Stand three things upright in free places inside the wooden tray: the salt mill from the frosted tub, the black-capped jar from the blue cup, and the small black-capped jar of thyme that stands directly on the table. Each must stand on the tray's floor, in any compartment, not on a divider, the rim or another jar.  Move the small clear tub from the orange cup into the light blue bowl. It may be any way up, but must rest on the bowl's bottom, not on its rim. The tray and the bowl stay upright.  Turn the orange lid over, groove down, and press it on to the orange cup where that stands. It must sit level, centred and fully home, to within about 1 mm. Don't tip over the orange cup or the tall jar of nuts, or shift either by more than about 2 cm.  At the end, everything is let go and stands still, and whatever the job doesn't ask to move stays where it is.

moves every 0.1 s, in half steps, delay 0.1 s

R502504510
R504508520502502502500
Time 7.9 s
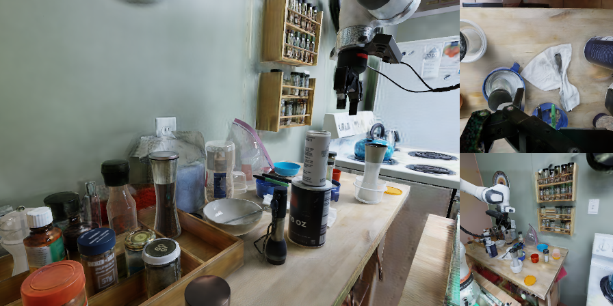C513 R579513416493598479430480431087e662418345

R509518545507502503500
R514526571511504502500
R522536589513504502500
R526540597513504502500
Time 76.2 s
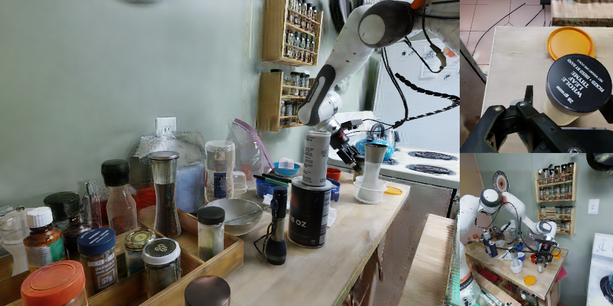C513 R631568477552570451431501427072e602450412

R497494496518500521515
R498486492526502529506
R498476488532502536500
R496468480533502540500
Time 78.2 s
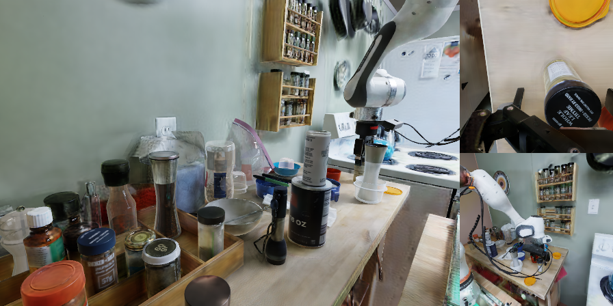C513 R629564478501600500430501429087e630421390

R500496498
hold
hold
hold
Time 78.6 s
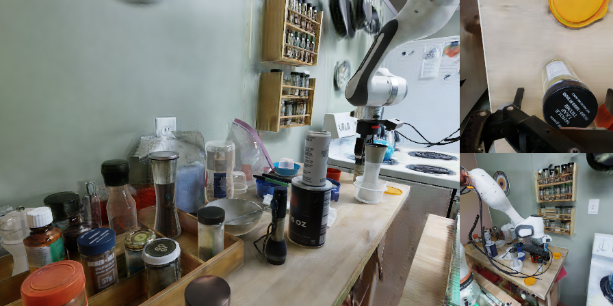C513 R629563478500600500430500428087e631421389

hold
hold
R496502503500500498484
R491502504500500498484
R493502504500500498460
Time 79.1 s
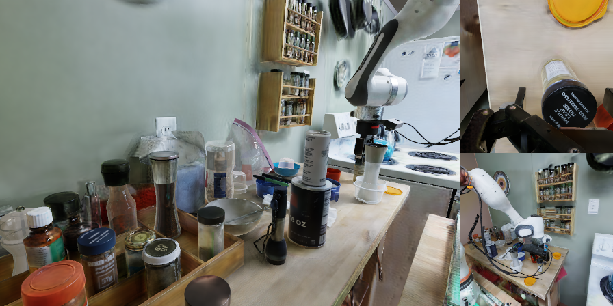C513 R628563477500600500431500428075e631421389

R495502505500500498460
R497502505500502498460
R499502506500502498464
R499502506500502498473
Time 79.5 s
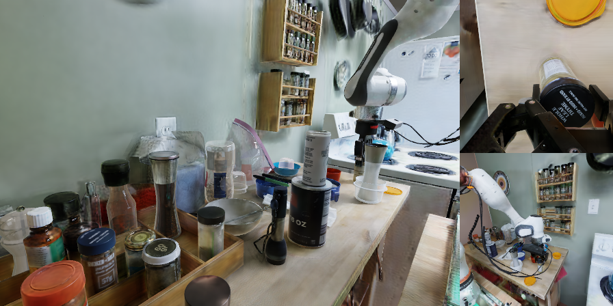C513 R628563477500600500431500428050e631421389

R499502504500502498479
R499502504500502498479
R499502504500502498479
R499502504
R499502504
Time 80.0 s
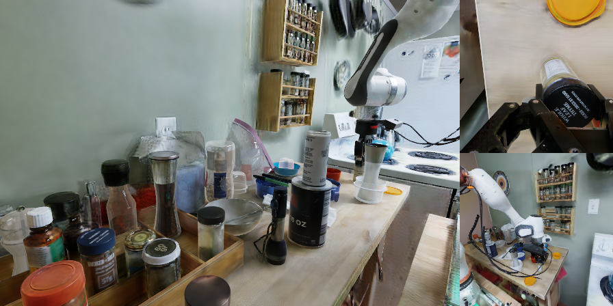C513 R628563477500600500431500428050e631421389

R499502504
R501502504
R501490504
R502478502
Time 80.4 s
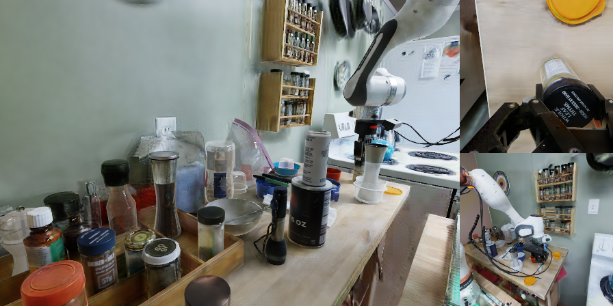C513 R627563478500600500430500428050e631421389

R502452500
R506428499
R505420495
R502420489
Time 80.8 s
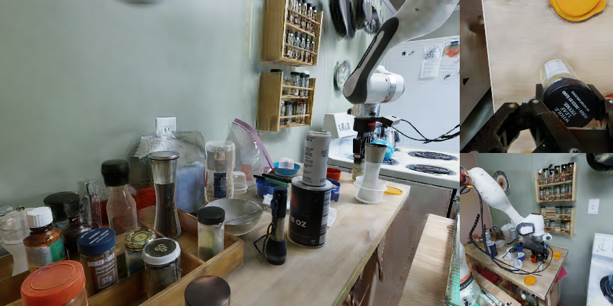C513 R627558480502600501430502429050e632420387

R503440485
R503460483
R505476483
R505484483
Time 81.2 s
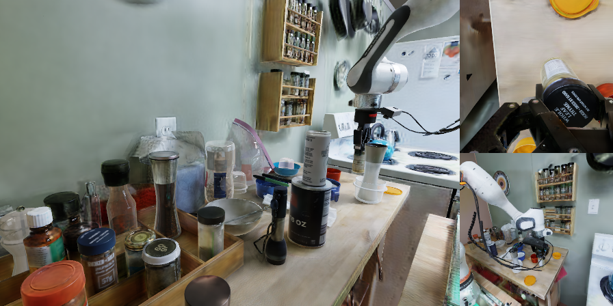C513 R627552480501600501430501429050e636418384

R507486482
R503486485
R502488489
R500494490
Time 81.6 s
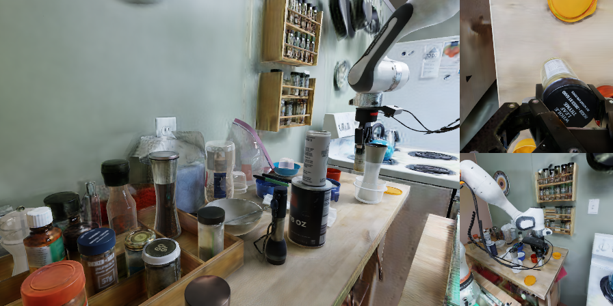C513 R628551479501600500430501428050e638418382

R498498492
R499502496
hold
R500504502
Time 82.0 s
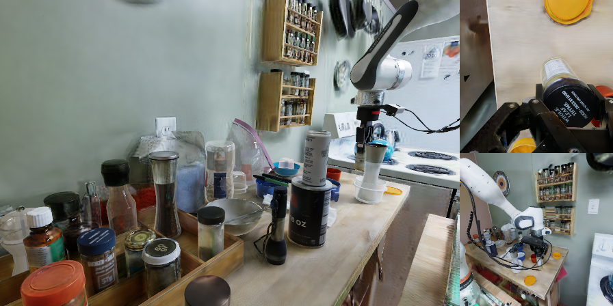C513 R628550478500600500430500428050e639417381

R501502504
R501502506
R501502506
R501502506
R501502506
R501502506
R501502506
R501502506
R501502506
R501502506
R501502506
R501502506
R501502504
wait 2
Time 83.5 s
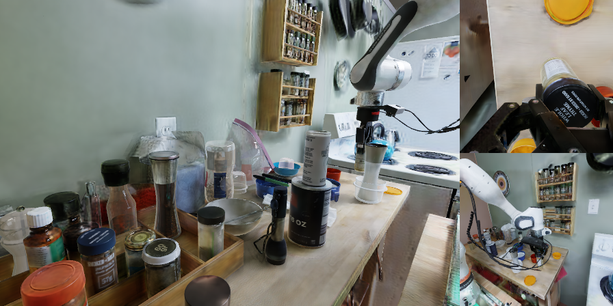C513 R628551478501600500430500428050e639418381

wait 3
R498490498
R495482497
R480470484500498500490
R465460470498494500490
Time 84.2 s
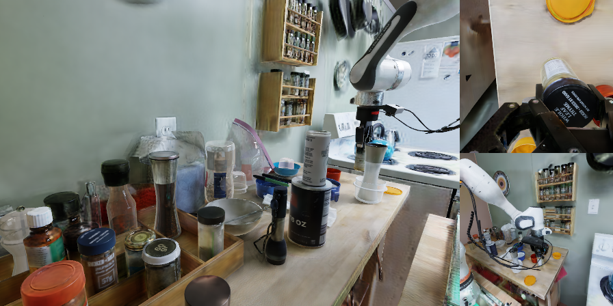C513 R628550479501600501430501429050e639417381

R445452450498492502490
R431446432496490503490
R432450426496490503490
R430458418497490505490
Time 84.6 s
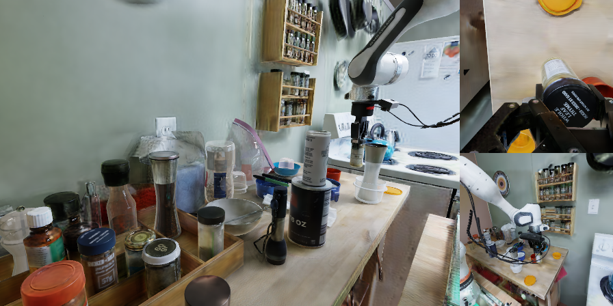C513 R619544475502600501433502426050e642416377

R432464414497490505490
R431470410496490503490
R448476423496492501490
R448476423498490500490
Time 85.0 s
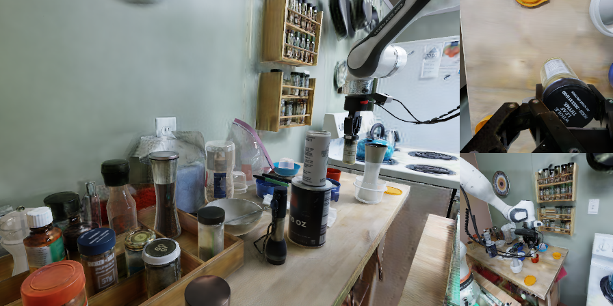C513 R609541468501600501435501424050e646415372

R445476421498490500490
R438474417498490500490
R450476426498492500490
R450476426498490500490
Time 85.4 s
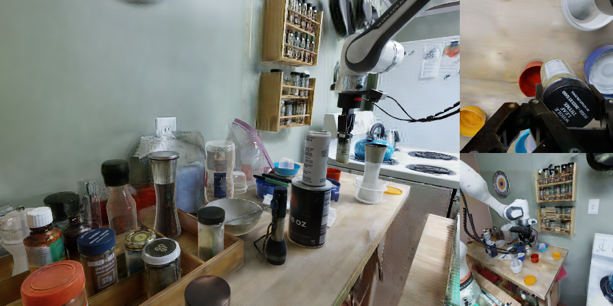C513 R598538459500600501439501421050e649415368

R452476424498490498490
R445474419498490498490
R457478429498490498490
R455478430498490498490
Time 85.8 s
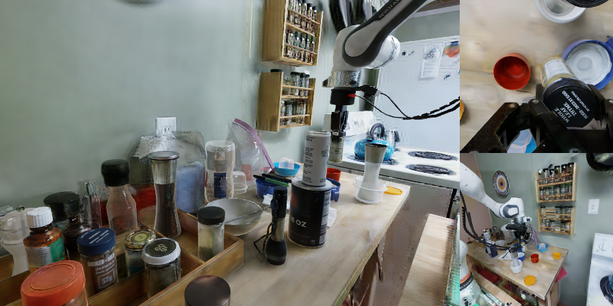C513 R588536452500600501442501418050e650415365

R453478428498490498490e516500466
R445476421498490498490e514500467
R455478430498492500490
R455478430496494501490
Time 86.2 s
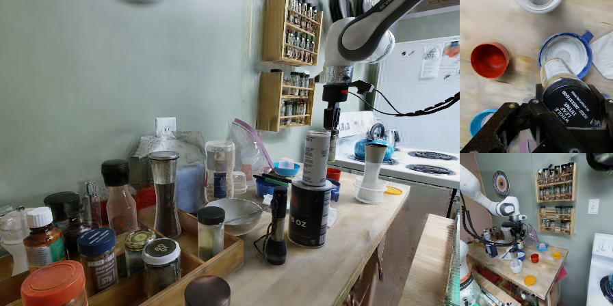C513 R579533444500600502447502415050e650415363

R455478430496494501490
R446476423496492499490
R455478431496492499490
R452476432496492499490
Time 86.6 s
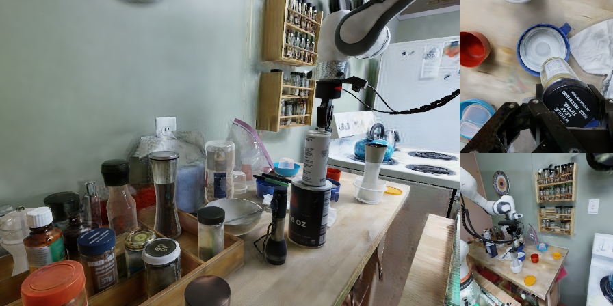C513 R570531436500600502450502413050e649415361

R448472433496492499490
R441470428496492499490
R451472439496494499490
R449474439496494499490
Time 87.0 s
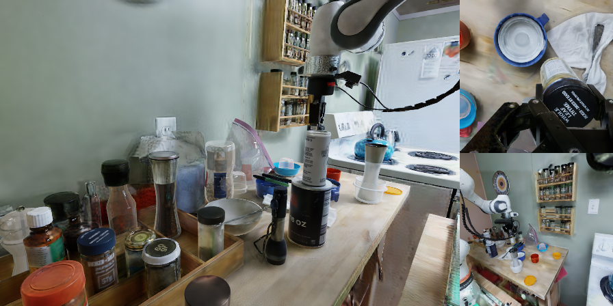C513 R561529428499600502454501411050e649415361

R447474439495492497490
R440474435495492497490
R450480443495494497490
R447484441495494495490
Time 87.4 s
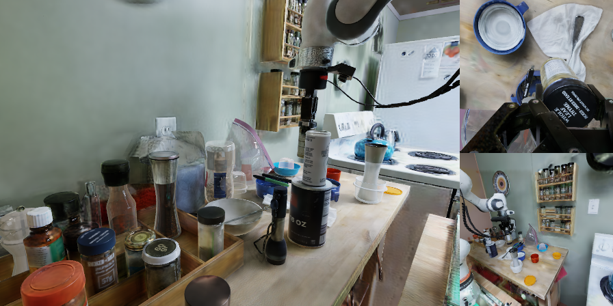C513 R552525420498600502457501410050e647414360

R445486440495492495490
R438484435495492495490
R448486445495492495490
R447488441495492495490
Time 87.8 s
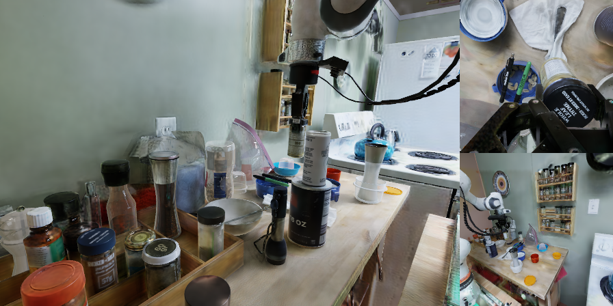C513 R544523414498600502461501408050e645414361

R446488437495492495490
R441488428497492495490
R453490438497494495490
R452492434497494495490
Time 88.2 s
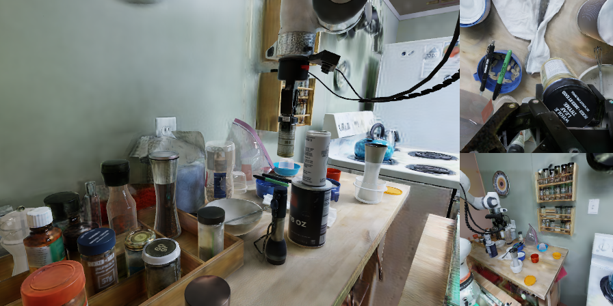C513 R535522406498600502465501407050e641414361

R454494432495492495490
R448494425495492495490
R459496437494494493490
R456496433496494493490
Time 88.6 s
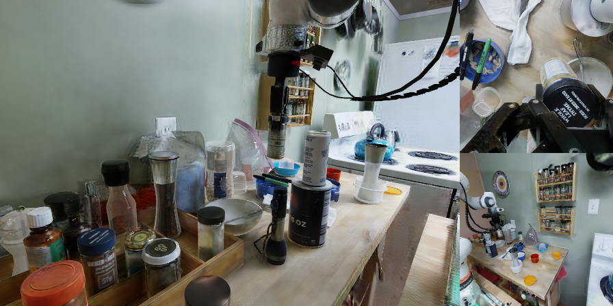C513 R527521397497600502468501405050e637415361

R454496432496492493490
R448496423497492495490
R458496435497492495490
R458498433497492495490
